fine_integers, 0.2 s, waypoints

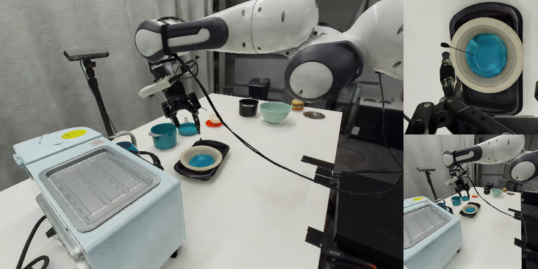R 698 -10 156, -36 -2 -93, 93 7 -36, 88. Camera 291 499 452, 50 -73 -46, -83 -55 -3
69812,-1027,15557,-19494,-20889,3876,8760

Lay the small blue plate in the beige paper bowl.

69106,-886,16319,-19493,-20670,4084,8758
